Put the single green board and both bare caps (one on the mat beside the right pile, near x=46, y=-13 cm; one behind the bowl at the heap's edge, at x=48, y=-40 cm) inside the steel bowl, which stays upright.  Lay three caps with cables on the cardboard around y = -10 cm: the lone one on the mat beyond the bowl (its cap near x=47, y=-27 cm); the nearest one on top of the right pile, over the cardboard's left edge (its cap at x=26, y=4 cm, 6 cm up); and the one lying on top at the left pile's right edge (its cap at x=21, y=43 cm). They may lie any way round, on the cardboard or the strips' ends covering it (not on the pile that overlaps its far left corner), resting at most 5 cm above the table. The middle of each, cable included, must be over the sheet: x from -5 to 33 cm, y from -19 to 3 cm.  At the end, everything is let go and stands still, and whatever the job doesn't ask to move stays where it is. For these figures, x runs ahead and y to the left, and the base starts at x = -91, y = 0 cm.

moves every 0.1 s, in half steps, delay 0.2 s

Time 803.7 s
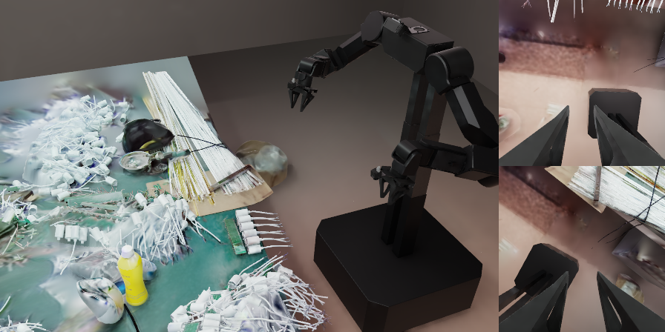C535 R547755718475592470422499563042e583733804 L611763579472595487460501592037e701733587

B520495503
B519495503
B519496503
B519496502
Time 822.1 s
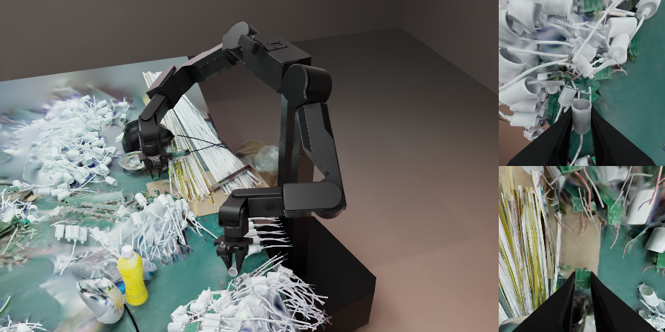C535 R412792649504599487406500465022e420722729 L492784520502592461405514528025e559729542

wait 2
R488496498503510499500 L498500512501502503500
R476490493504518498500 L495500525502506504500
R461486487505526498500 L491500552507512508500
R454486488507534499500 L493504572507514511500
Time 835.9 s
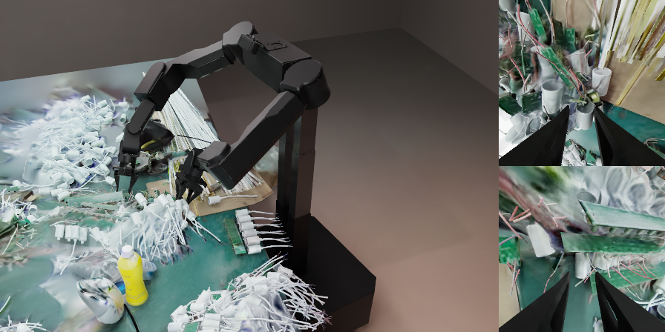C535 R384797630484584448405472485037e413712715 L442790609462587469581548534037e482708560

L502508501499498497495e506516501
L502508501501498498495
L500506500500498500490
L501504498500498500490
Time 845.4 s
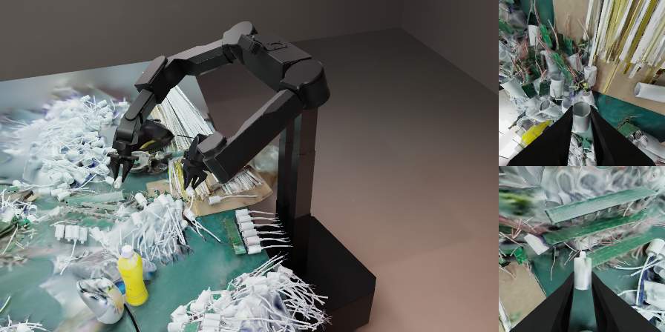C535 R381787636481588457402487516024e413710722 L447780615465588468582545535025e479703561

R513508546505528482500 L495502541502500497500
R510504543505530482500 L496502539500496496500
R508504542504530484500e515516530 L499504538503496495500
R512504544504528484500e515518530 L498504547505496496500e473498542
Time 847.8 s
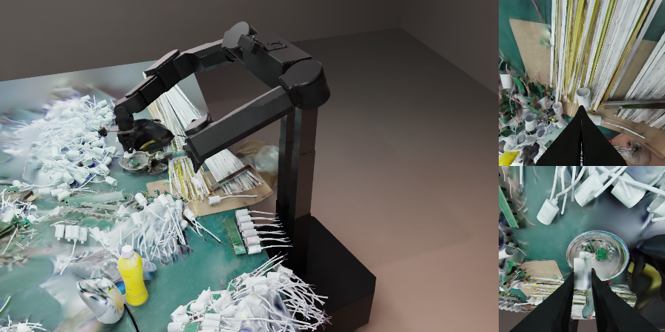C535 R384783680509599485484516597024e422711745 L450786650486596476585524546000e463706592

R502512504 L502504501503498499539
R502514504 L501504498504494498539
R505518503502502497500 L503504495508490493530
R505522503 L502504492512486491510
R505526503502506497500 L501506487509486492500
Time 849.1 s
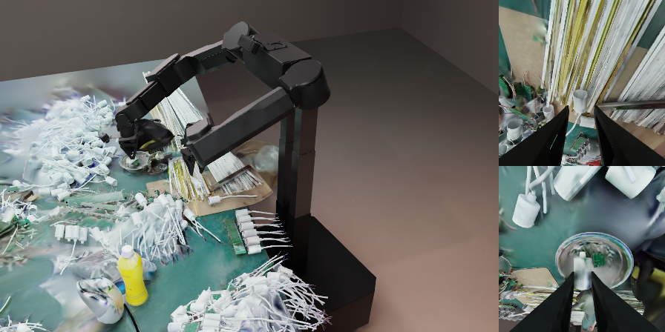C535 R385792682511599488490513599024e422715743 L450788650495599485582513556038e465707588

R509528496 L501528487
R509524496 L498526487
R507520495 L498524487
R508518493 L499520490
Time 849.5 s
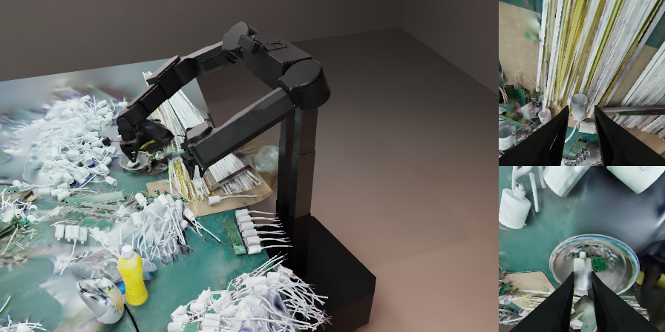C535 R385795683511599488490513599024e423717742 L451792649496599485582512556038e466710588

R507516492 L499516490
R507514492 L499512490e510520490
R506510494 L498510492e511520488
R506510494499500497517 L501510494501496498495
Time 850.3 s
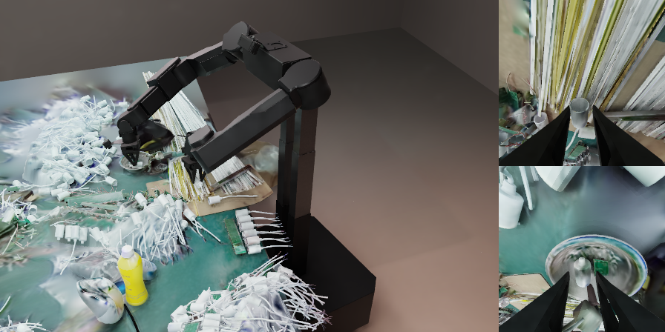C535 R386798682512599488490513599039e423718742 L451796648496599484582512556034e467713588

L498502499500498500490
L500502500500500500495
L501502498500500500495
R497486501 L501496498500500500495
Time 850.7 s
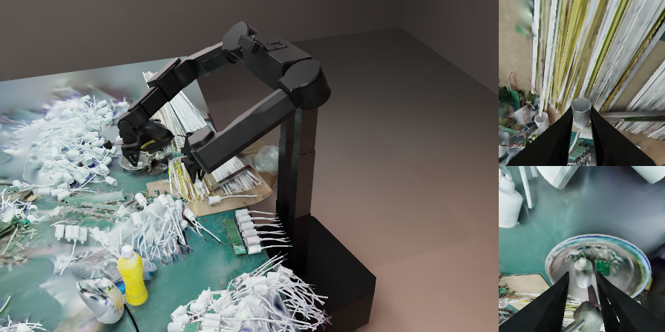C535 R386798682512599488490514599040e423719742 L451796648496599484582512556025e467713587

R496472502 L501490498500500500505
R486446508501494503500 L500480500
R473422515501488507500 L499470502
R471438518501492510500 L500474504
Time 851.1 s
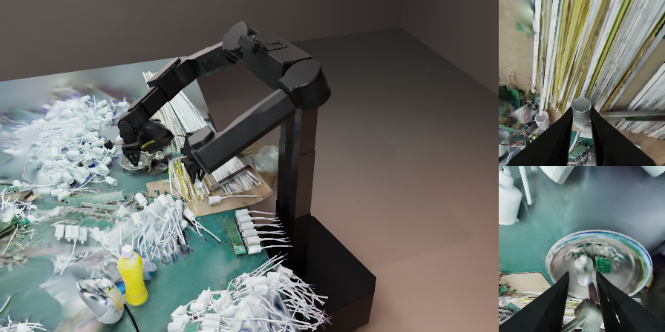C535 R387798682513598488491513599040e423718742 L451796647496599484581512557025e468713587

R475466520503482511500 L496470502
R478482518507470511500 L500466500
R468482523508470514500 L501472503
R460482526507470516500 L501484503e489474503
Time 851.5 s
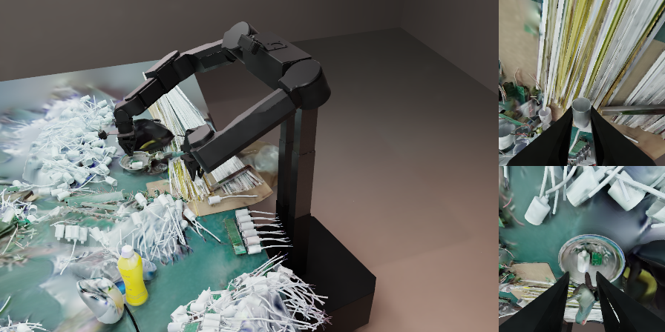C535 R382786683509599489477513596040e422712745 L451792647496599484581513557025e467711586

R462492531508470514500 L503492502e490478506
R462498534508472514500 L497490501
R460496535510474515500 L504494505
R461496533510474515500 L506496506
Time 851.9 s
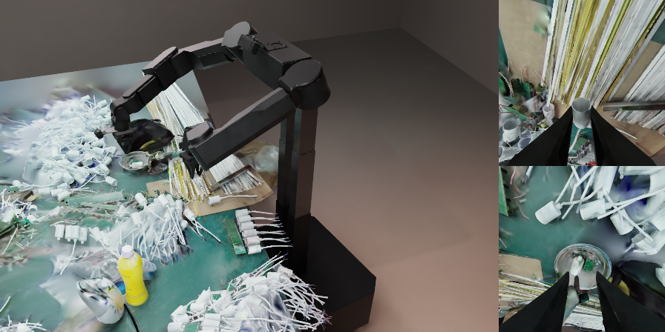C535 R377784683501600492452507587040e420708745 L450789646496599484580513558025e466708585

R459494532507472516500 L504496505
R461494533508472514500 L500496504
R459496539510474515500 L500496504
R458496534507474516500 L501500505
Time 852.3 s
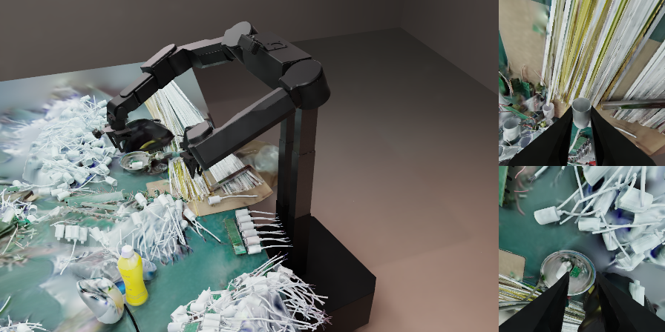C535 R371783685492600495432499573040e419705744 L450789646496599484581513557025e466708585

R461502533508474514500
R457506535510474515500
R466516531508484509500
R477520524505496503500
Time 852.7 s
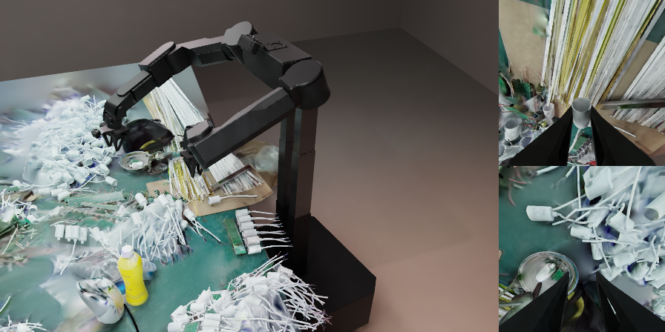C535 R364783687483598495417488554040e418703744 L451789647496599484581512557025e466708586

R486522513503498502500
R489520503503496502500
R493518505 Le495492504
R491518508503498502500 Le495492504
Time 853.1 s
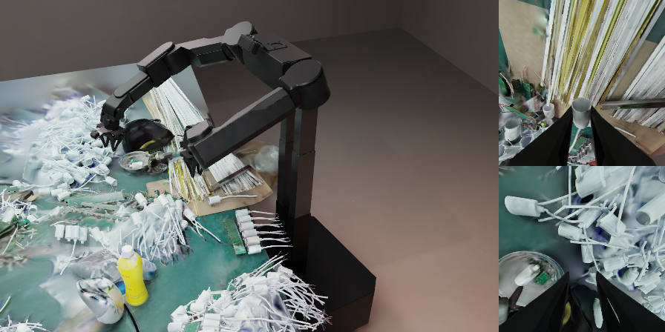C535 R360786690480598495414485549040e417703742 L451789647496599485581512557025e466707586

R491518511 L497498498
R494518510503498502500
R495514509
R501510507
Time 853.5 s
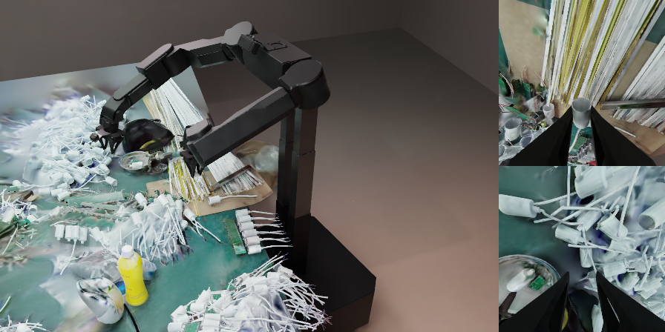C535 R358788689478598495414483548040e417704741 L451789647496599485581512557025e465706586

R501508507
R501506507
R501506507
R501506507
R500504504
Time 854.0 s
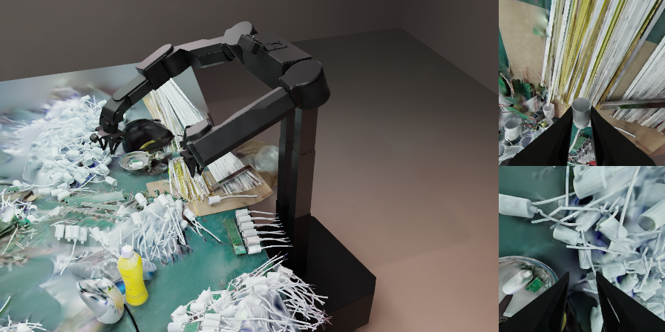C535 R358789690478597495414483547040e417704740 L451789647496599484581512557025e465706586

hold
hold
hold
hold
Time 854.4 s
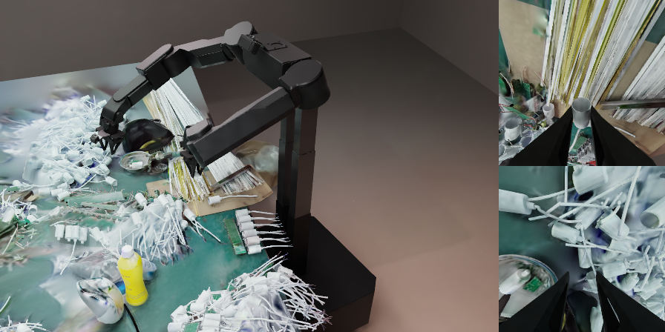C535 R358790690478598496414482547040e417704740 L451788647496599485581512557025e465706586

R496512500500492500500 L499506497
R488524500500486500500 L499510495
R485528503500490500500 L499518495
R481524505500494500500 L500526496
R481520505 L499528495
R484520504502500501500 L500528496
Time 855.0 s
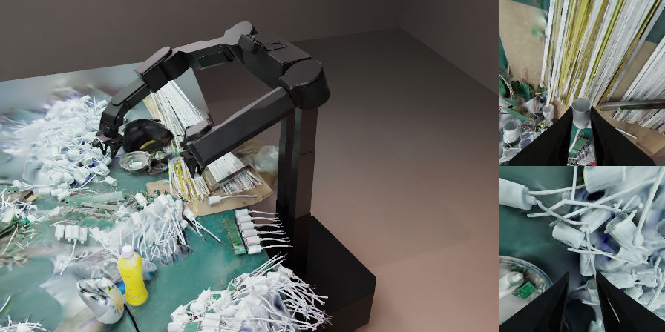C535 R358794690479598494410483539040e416705737 L451789647495599485582512556025e465706586

R487518502 L499524497
R490518501 L499522497e510528499
R492516502 L500518500e510528499
R494514503 L504518500500494496500
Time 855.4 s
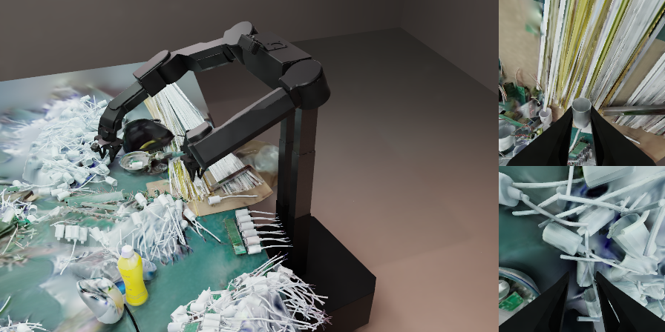C535 R355799690480598493409483537040e415707732 L450793647496599485581512557025e466708587

R496512502 L495508497
R496510502 L493506496
R499506502 L497504498
R501502503 L497504498
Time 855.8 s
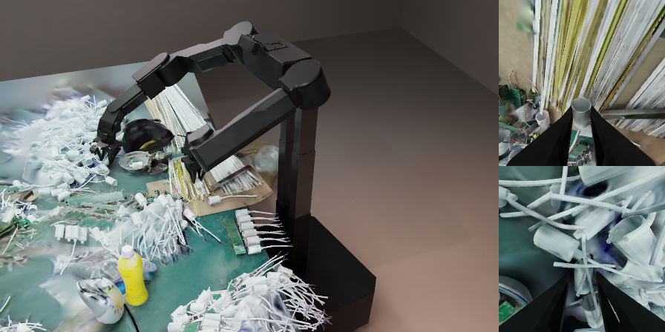C535 R354802690479598494409483538040e414709729 L451795647496599484582512556025e467711587

R501502503500500500495 L498504499500498500515
R501502503500500500495 L497504498500498500515
R500502504500500500490 L498504499500498500510
R501502503500500500490 L498504499
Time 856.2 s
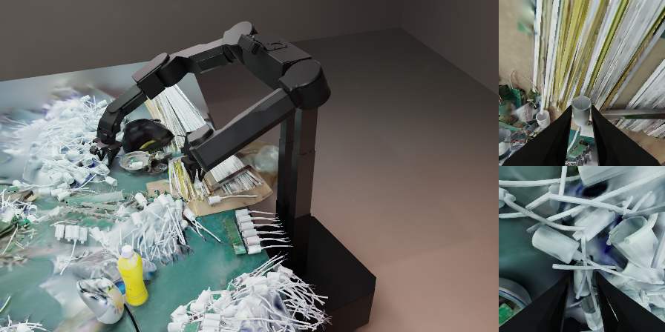C535 R354802689479598494409483538037e414709729 L451795647496599484582512556034e467711587

R500502504500500500490
R500502504500500500490
R500502504500500500490
R500502504500500500495
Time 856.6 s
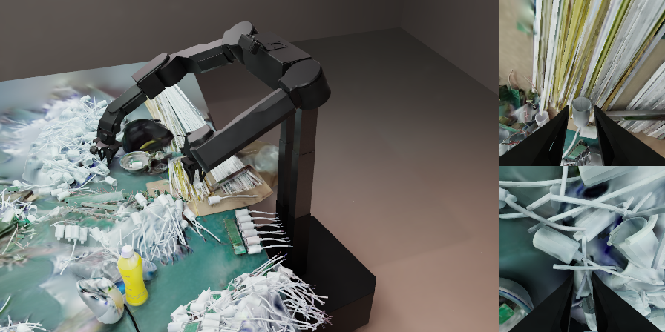C535 R354802689479598493409483537025e414709729 L451795647496599484581512557039e467712587

R500502504500500500495
R501498503500500500495 L501486503
R502496504500500500505 L502472504
R503492502 L505446503
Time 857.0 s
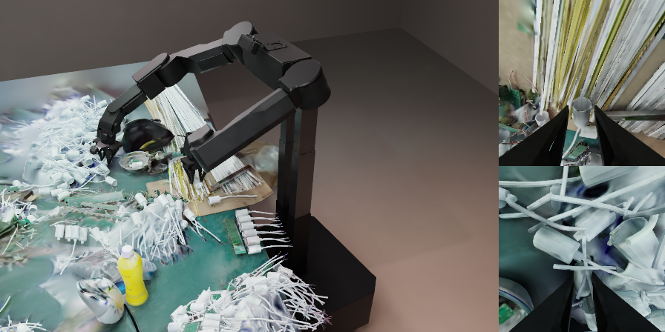C535 R354802689479598493409483537024e414709729 L451795647496599484581512557039e467711587

R502486504 L510426499503504502500
R503486502 L507432495
R505482496 L525456473505502503500
R503478495 L539470456506500506500
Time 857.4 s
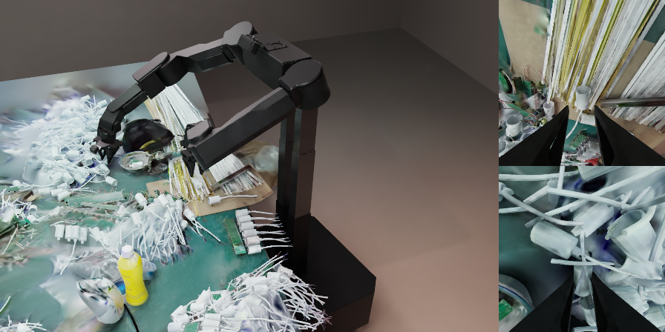C535 R354801691479598494409482537024e414708730 L451786647495599484581513557039e467707584

R503476495 L545472438506500506500e521460434
R501472494 L543472437506504506500e523456435
R501468489 L546474436502506504500
R500464488 L549480438504502505500
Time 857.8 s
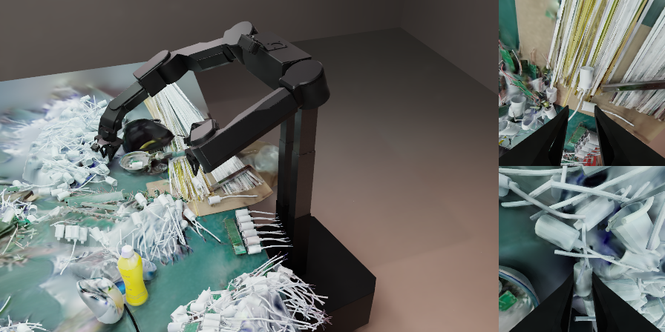C535 R355800692479598495409482537024e415707732 L456781640491599489579514560039e469703575

R496470491 L535488462
R493468492 L533484461503502502500
R493466492 L534482453506502506500
R493462492 L547480430504500505500
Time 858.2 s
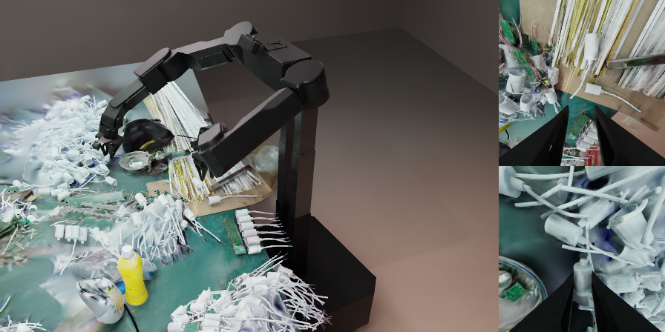C535 R357797692480598495408483536024e415706735 L463777628488599491578515560039e477698561

R492468493 L533486454
R494472494 L533484466503502502500e553500452
R493472492 L534482460506504506500e573502440
R494470490 L548484440506496501500
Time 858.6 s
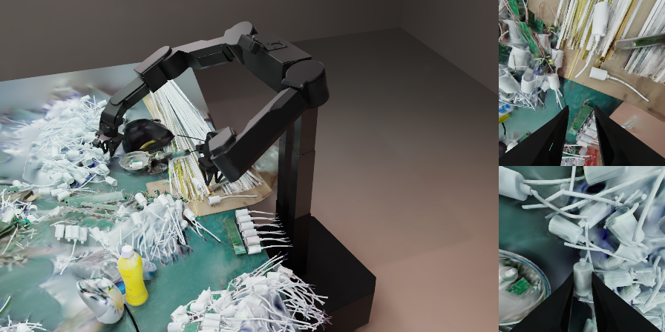C535 R357795692480598495408483536024e415705737 L468774617483598493577517561039e487695551

R491472495 L533488462
R492476493 L526486478505502503500e557502465
R492478491e504502509 L522486478505504503500e561504466
R493480489 L527492469504496500500
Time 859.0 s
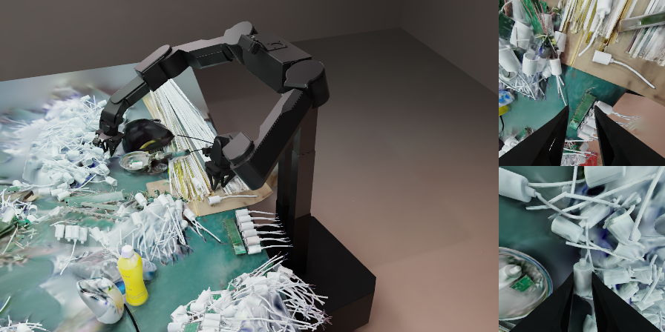C535 R358793691480598495408483536024e416704737 L474772608481598495577518562039e500695541

R496488491 L520492481
R503496495 L517490491503502502500
R501496498 L515492490e542506483
L512492486503500502500e544508484
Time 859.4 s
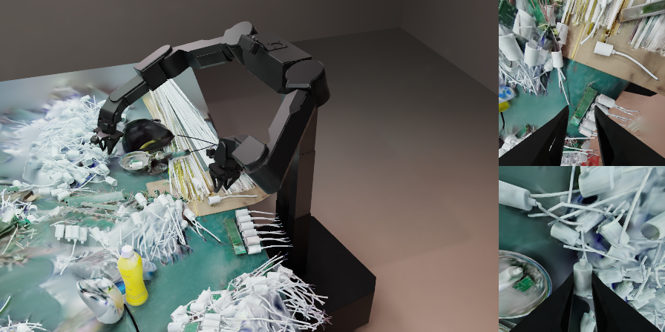C535 R356791690479598494409482537024e416704738 L477771603480598496576518562039e509694536

L513494494506498501500
L514492492
L512492495
L508494498
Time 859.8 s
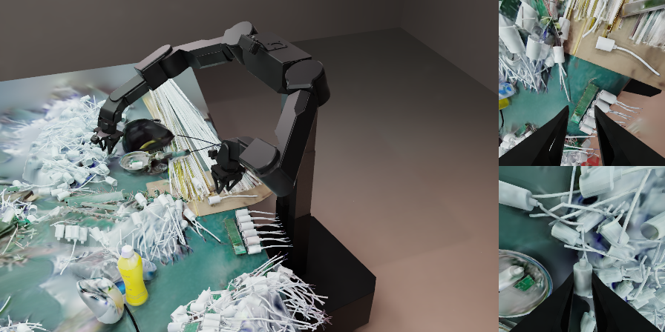C535 R356790690479597493409482537024e416704738 L479770600479598498576518563039e516695533

L506494501e514504496
L502494504e511504497
L502496504
L507498504
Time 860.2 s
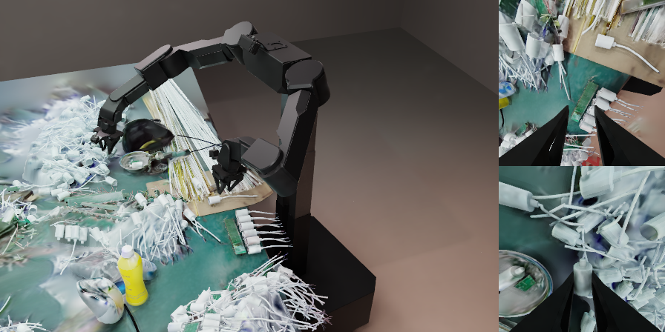C535 R356790690479597493409483537024e416704738 L480770599479598498576518563039e518694532

L505498503
L505498503
hold
hold
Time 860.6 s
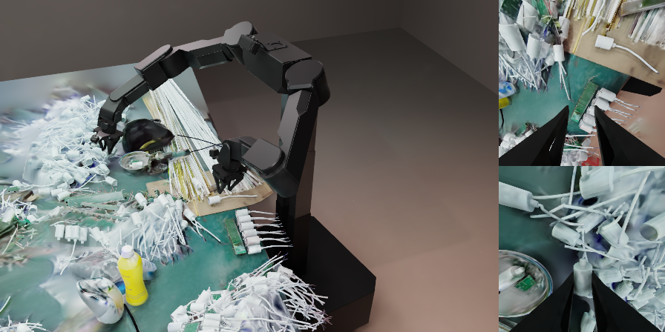C535 R356790690479597493409483537024e416704738 L480769599478598499576518563039e519695532

hold
hold
R513496498500514496500
R526492499501526491500
R537490491497528489500
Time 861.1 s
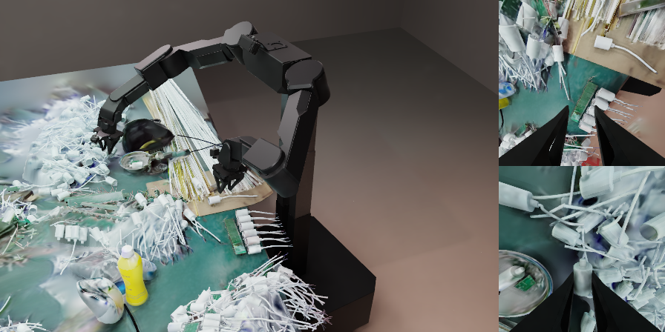C535 R357790690479598494410483539024e416704739 L481769599478598499576518563039e519695532

R540490491495530488500
R541488489496530491500
R540488491497532489500
R542486487495530488500
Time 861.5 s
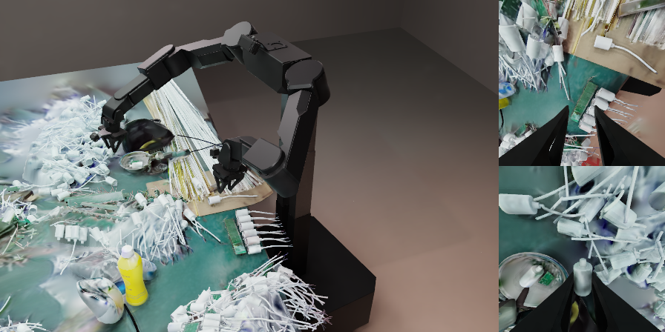C535 R363788691486599498421490561024e418705742 L481769599478598499576518563039e519695532

R539486488497530489500
R540486491495530488500
R540488491495532488500
R539492492497532489500
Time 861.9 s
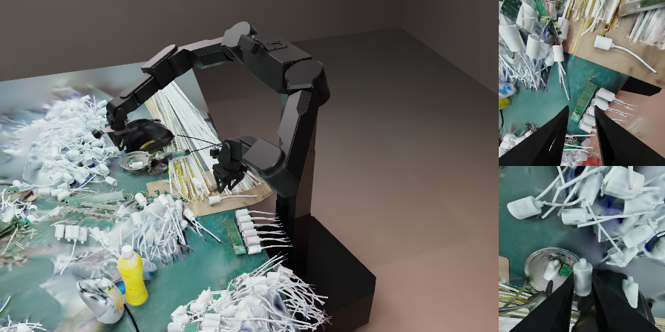C535 R371786690495600499439498579024e420706745 L481769599478598499576518563039e519695532

R540498491497530489500
R531520490498520492500
R519538490499510495500
R515542490499510495500
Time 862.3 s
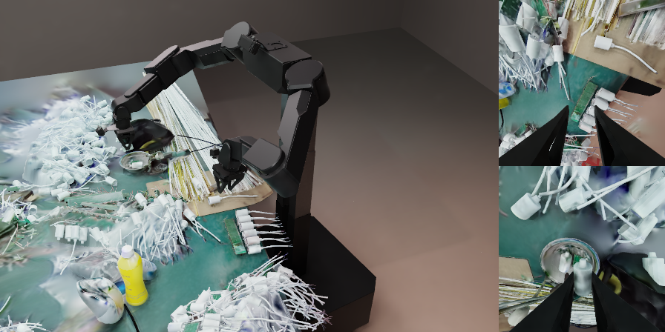C535 R378785690502600498459503591024e422708747 L481769599478598499576518563039e519695532

R511532485498506496500
R504526489
R498526492
R500528493
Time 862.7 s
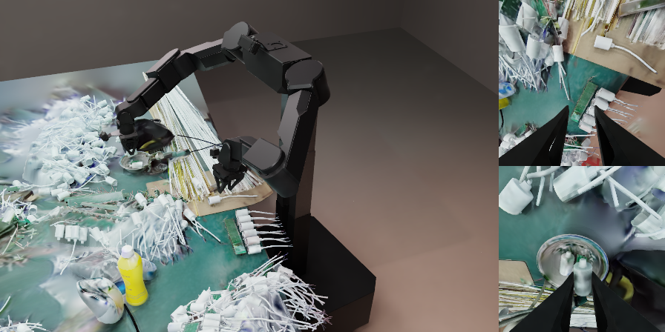C535 R381790689505600497463505593024e422711747 L481769599478598499576518563039e519695532

R502526492
R502522492
R501522491
R502522489
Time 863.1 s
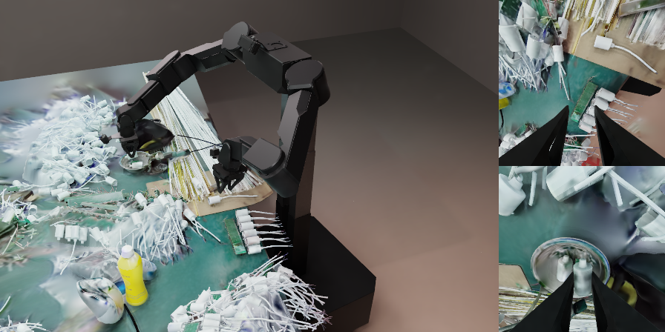C535 R381794690504600497464505593024e423713746 L481769599478598499576518563039e519695532

R503522490
R502516492
R502512492
R501510491
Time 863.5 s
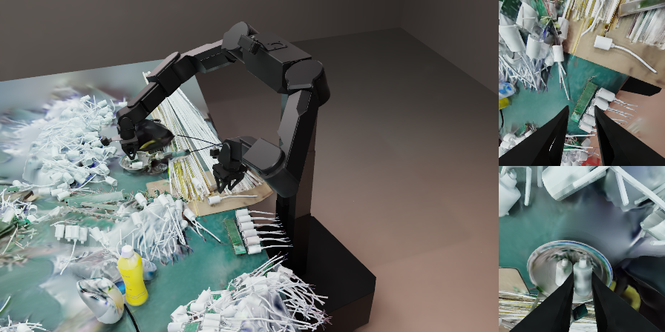C535 R381796689504600497464505593024e423714745 L481769599478598499576518563039e519695532

R501508491
R501506494
R501504498
hold
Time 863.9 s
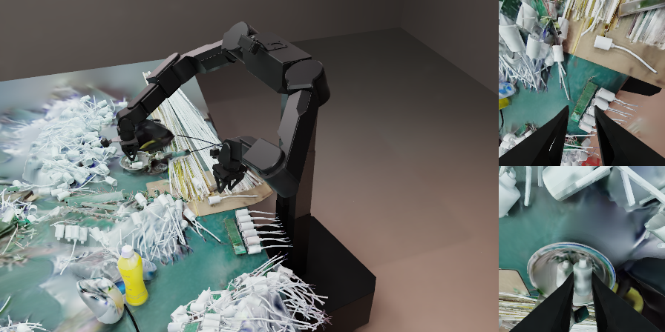C535 R381797688505600496464505593024e423715744 L481769599478598499576518563039e519695532

hold
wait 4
R500500500500500500514
R500502500500500500513
R500502500500500500509
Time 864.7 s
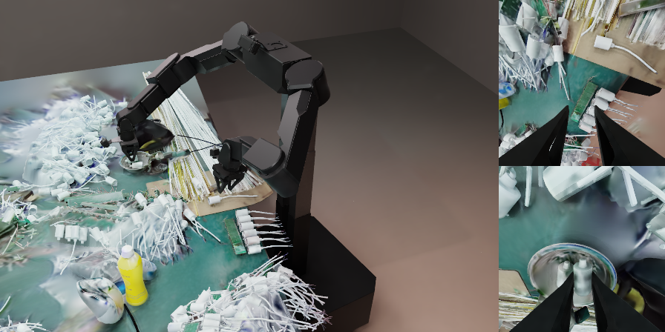C535 R381797688505600496465505593026e423715744 L481769599478598499576518563039e519695532

hold
hold
hold
R500486500
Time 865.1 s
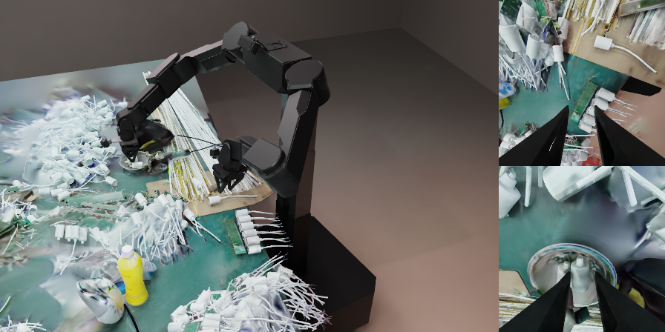C535 R381797688505600496465505593037e423715744 L481769599478598499576518563039e519695532

R499470502
R492438493501506503506
R484408484498512508506
R477424459495520513500
R479454444495530513500
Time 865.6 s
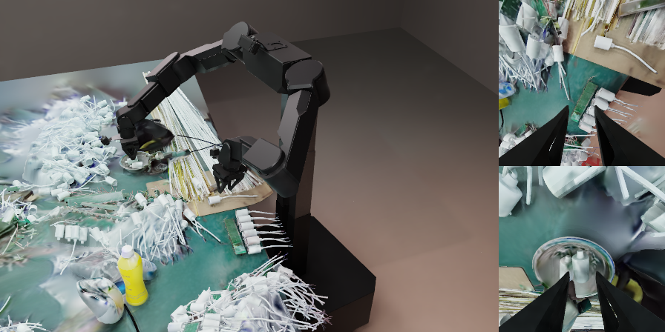C535 R382794688507600498468504595039e422714744 L481769599478598499576518563039e519695532

R485480429493532512500
R488484417492528514500
R484482427493530512500
R480482431493532512500
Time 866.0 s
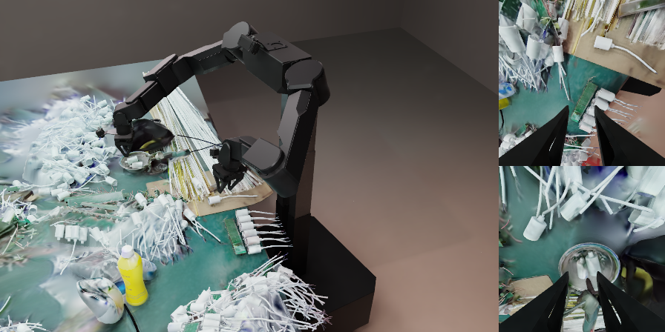C535 R379786680498600497493503600042e420715739 L480769599478598499576518562039e519695532

R476484433493534512500
R477488436493536512500
R477488440495536513500
R479492444495534509500
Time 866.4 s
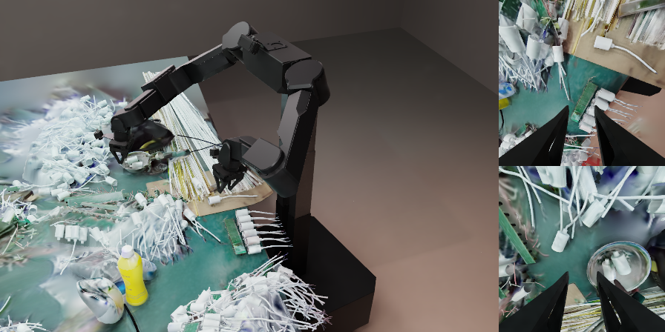C535 R377785668490599496513505599042e419721728 L480769599478598499576518562039e519695532

R486494464495522504500
R482502478496524507500
R475508488498530511500
R492518482496524502500
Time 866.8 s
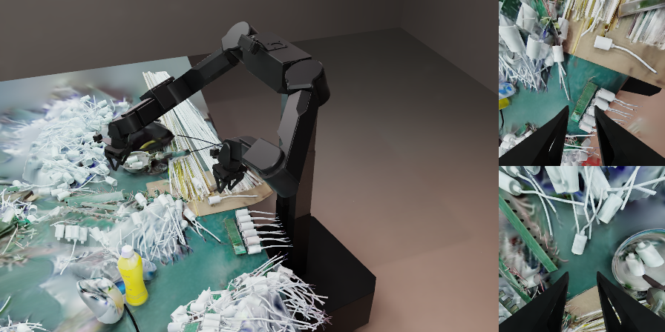C535 R374785657482598497535509593042e420728714 L480769599478598499576518562039e519695532

R502524489497516501500
R493518505498516503500
R492516509497516501500
R495516504497514501500
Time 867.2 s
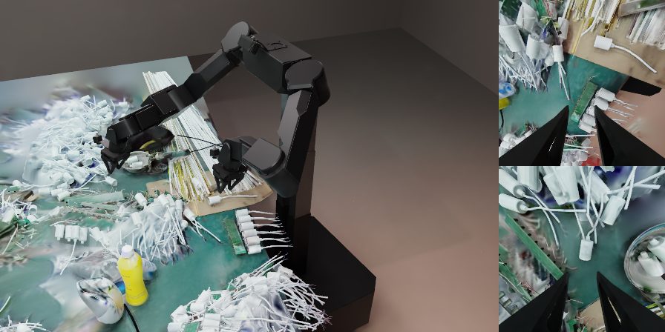C535 R372787653477597499547512587042e423733708 L481769599478598499576518563039e519695532

R494516503499512502500
R496516502497512501500
R495514504499512502500e522526482
R498510503498508499500e516520488
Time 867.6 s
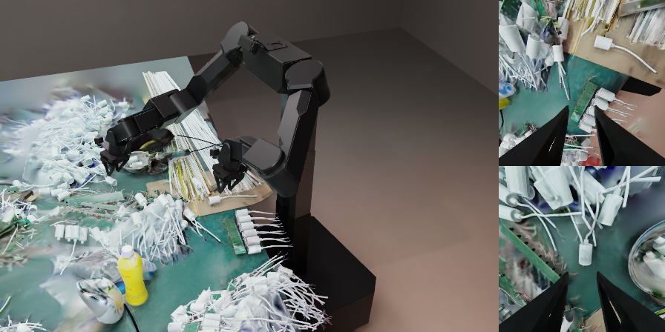C535 R371790654475597500554514583042e426737705 L481769599478598499576518563039e519695532

R506510497496504495500
R500502504
R497500505
R497500505
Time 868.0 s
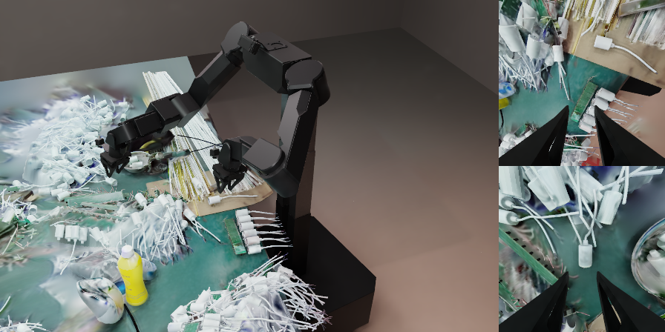C535 R371792654475597501557514581042e428740703 L481769599478598499576518563039e519695532

R497500505
R499500506
R500502504
R498500503
